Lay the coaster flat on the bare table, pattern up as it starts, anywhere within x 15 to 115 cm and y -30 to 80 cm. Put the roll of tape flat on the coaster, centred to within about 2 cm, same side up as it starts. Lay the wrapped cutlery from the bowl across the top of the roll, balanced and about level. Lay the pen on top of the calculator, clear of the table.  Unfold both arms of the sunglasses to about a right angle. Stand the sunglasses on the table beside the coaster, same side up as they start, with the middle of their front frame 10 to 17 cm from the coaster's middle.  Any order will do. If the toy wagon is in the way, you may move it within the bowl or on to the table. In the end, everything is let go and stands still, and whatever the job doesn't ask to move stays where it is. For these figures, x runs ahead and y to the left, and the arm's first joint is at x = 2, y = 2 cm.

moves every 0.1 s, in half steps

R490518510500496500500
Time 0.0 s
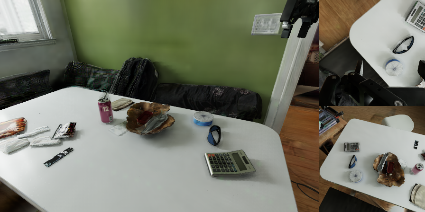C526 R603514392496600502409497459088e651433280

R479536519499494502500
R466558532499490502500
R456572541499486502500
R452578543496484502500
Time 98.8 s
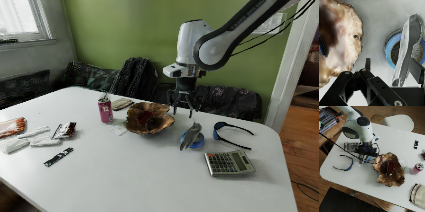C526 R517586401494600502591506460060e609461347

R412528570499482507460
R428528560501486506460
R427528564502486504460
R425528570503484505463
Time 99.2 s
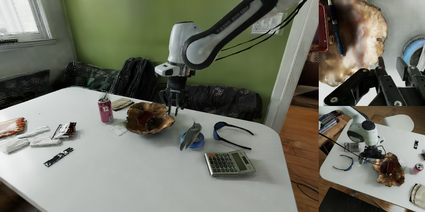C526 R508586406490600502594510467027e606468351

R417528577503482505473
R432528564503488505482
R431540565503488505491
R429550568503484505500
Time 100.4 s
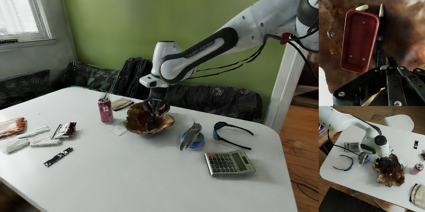C526 R487601420483598501597517482000e592499356

R499538523505502497500
R491528524505502497500
R485524524504502495500
R487526523504502495500
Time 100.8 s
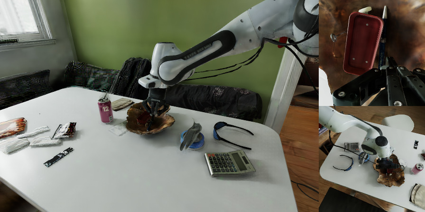C526 R486602421482598501597518482000e591501356

R486534520504502495522
R489542520504502495522
R492544519504502495519
R496546520504502495510
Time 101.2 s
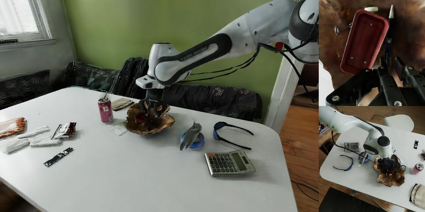C526 R483603421483599501597517482022e588506355

R500548518
R503548518
R506544518
R507538516
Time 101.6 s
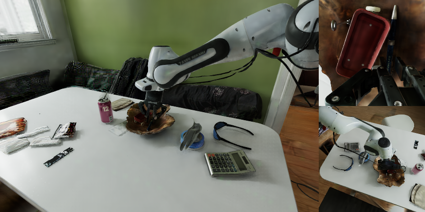C526 R482605422483598501597517482022e587509354

R507532516
R509528515
R509528515
R510528513
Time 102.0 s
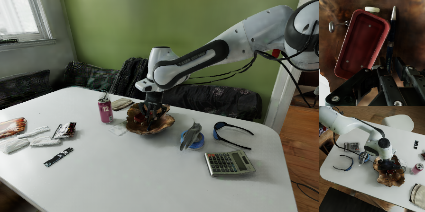C526 R482607422483599501597516482022e587510354

R507524514
R503516513
R501504511
R498496509
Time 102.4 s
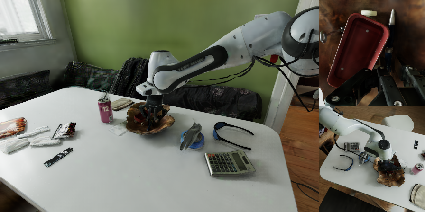C526 R483610423485599502597516482022e586513353

R499494504
R500494500
hold
hold
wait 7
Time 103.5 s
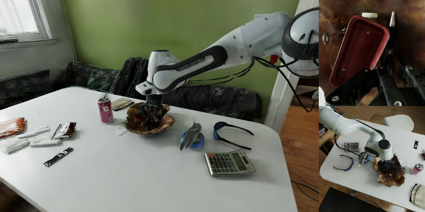C526 R483609424485599503597516481022e586514353

hold
hold
R500496500
R502496501
R502496501502500501478
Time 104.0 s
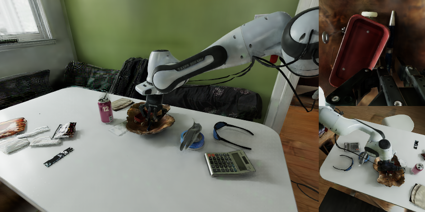C526 R483610424485599503597515481022e586514353

R502498501502500501478
R500500503500500503481
R500500503499500502489
R500500503499500502489
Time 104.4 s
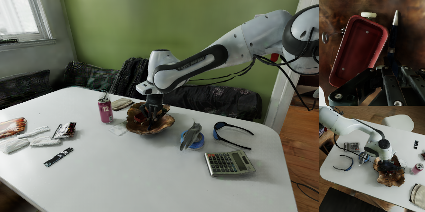C526 R483609424485599503597515481011e586512353

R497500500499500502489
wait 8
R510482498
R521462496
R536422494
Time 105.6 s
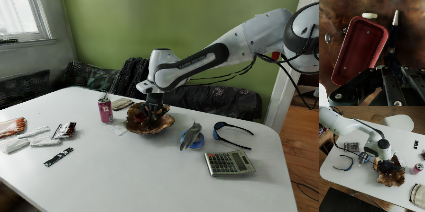C526 R483608424483599503597517481011e587511354

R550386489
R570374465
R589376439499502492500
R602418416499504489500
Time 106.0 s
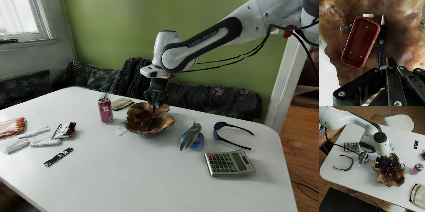C526 R488590422481598502596519481000e595493357

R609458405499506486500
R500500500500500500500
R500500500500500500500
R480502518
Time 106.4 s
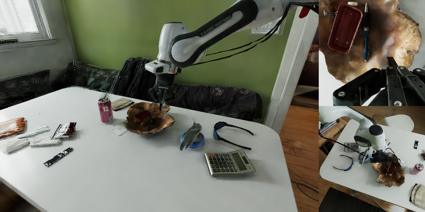C526 R495585416484599502597516481000e601481356

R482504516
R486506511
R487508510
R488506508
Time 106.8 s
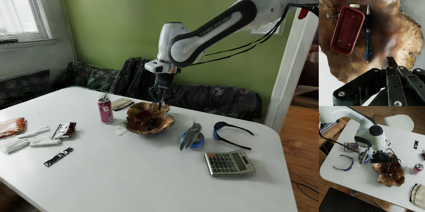C526 R494585417484599502597516480000e601482356

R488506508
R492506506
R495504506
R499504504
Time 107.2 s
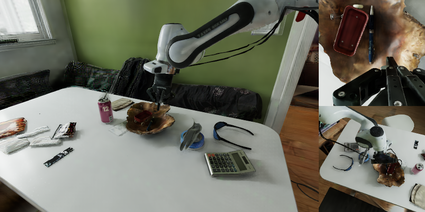C526 R492586418483598502597517481000e599483356

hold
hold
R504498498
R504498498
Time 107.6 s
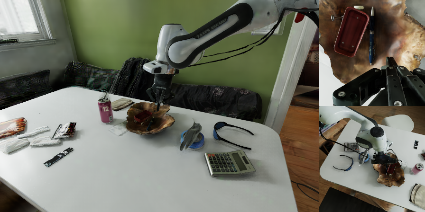C526 R492586419483598502597517481000e599484356

R504498498
R503498497
R489516507500502497522
R477536515501502493522
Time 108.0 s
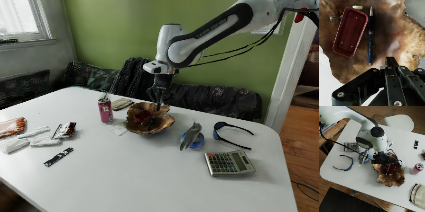C526 R492587419484599502597516481003e599484356

R463560524499504492519
R453578529501504493510
R454576527501504496500
R463574526
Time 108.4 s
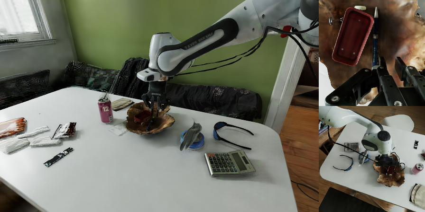C526 R487596420489599501597511480022e591496355

R474566525
R484552526
R484540526
R481530523
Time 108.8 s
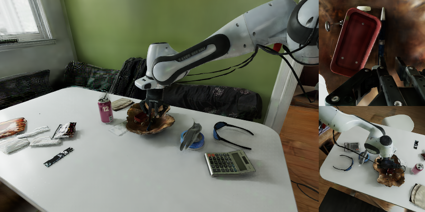C526 R485603421489599501597511479022e587507353

R484520520
R487520515
R491522514
R496522515e487544487
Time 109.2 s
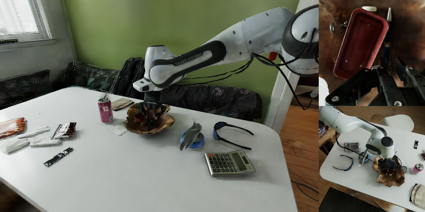C526 R483605422489599501597511480022e584512351

R499522514
R500524513
R500522510
R500516510e493536489
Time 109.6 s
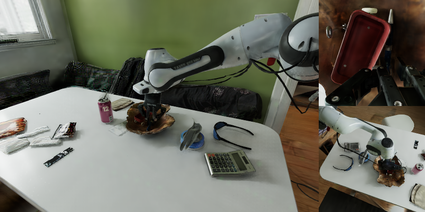C526 R483608422489599502597511480022e583516350

R500512510e494530492
R501506508
R501504508
R501504508e497516495
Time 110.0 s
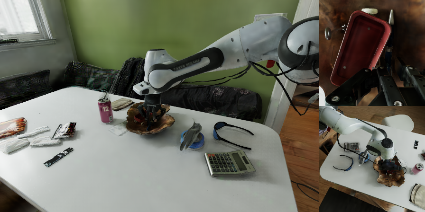C526 R482609423489599502597511480022e583518350

R501504508e497516495
R501504506
R500504503
hold
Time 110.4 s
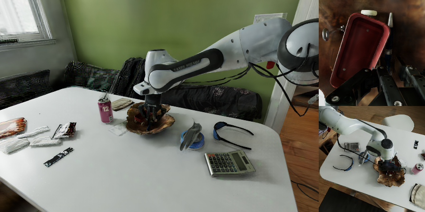C526 R483610423489599502597511479022e583519350

Re497508495
Re497508495
Re498508496
Re498508496
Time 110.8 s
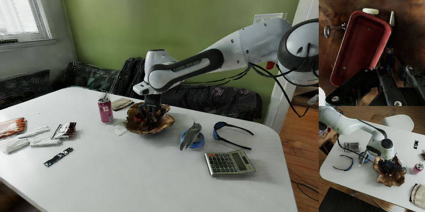C526 R482609423488599502597512480022e583519350

R503502503e497506497
R503502503e497506497
Re497506495
hold
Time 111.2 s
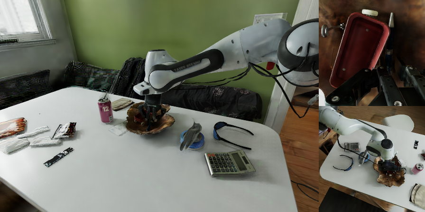C526 R483610423488599502597512479022e583519350

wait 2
R499502502
R497502500
hold
R497502497e490524487
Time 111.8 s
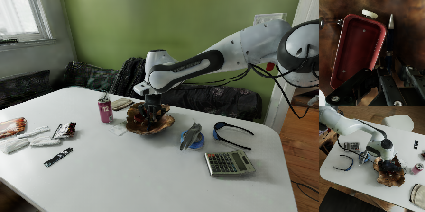C526 R483610424488599503597512479022e583520349

R497502497498500499477e490520487
R498500499498500499477e492518488
R497500500500500500481e494512492
R497498500500496500488
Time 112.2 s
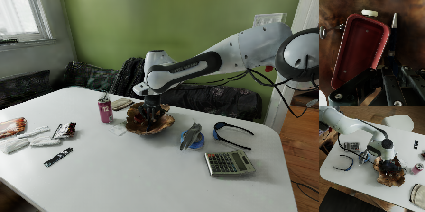C526 R482610423489599502597511478011e581522348

R502498501500498500489
R505498504500498500489e505498507
R505500504
R503500503
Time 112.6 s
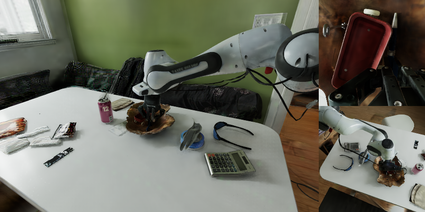C526 R482610424489599503597511479011e581523347

hold
hold
R497498497
R498498499
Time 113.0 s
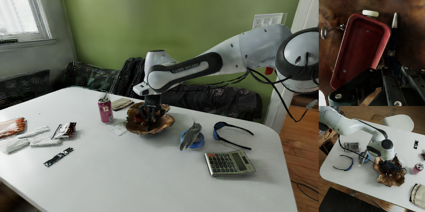C526 R482610424489599502597511479011e582523348

R500498500e500492503
Re500492503
hold
hold
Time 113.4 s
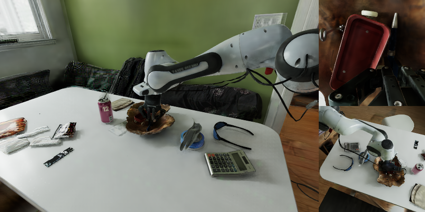C526 R482610424489599502597511478011e581524347

hold
hold
hold
hold
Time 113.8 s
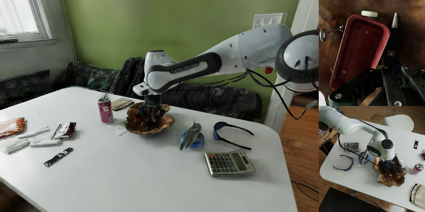C526 R482610424489599503597511478011e581523347

hold
hold
hold
hold
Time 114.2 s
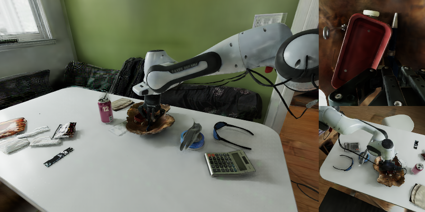C526 R482610424489599503597511479011e581523347

hold
hold
hold
hold
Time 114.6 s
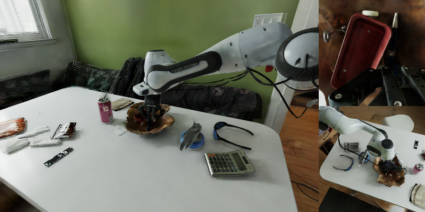C526 R482610424489599503597511479011e581522348

hold
hold
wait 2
R507482495
R516462493
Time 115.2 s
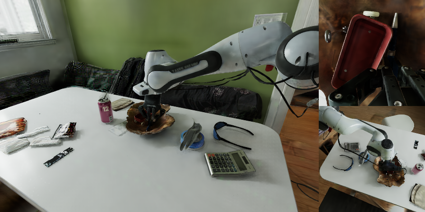C526 R482610424489599503597512479011e582522348

R533428491
R550398487
R565380471498504496490
R575374453498504493490
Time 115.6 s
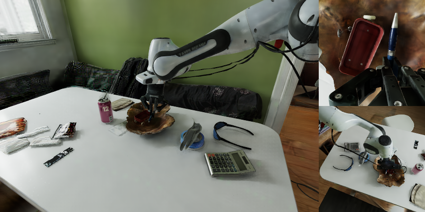C526 R486596425486599502597514480011e589502354

R585412430499506492490
R589452413499508489490
R591484404498508490490
R568498426498508493490
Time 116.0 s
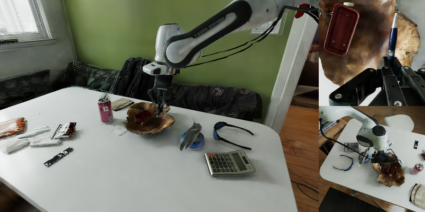C526 R496588415490599501597510479011e597481354

R564498431499508494490
R563494433501508496490
R565490427501510498490
R547486443501508498490
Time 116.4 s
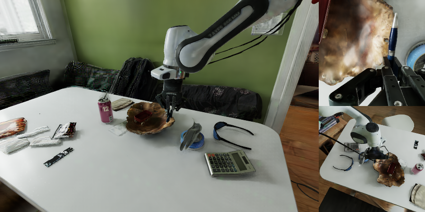C526 R505589407492600501597508477011e602472352

R550482442501508498490
R549482440501508498490
R554484431501508498490
R537482448503508500490
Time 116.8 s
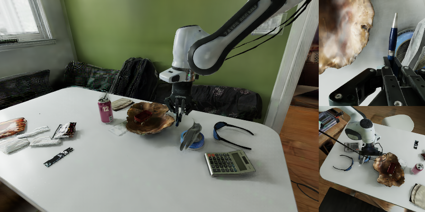C526 R515590397494600500597505475011e607463348

R539482446503508500490
R541480443503508500490
R549482434503508500490
R533480450503508500490
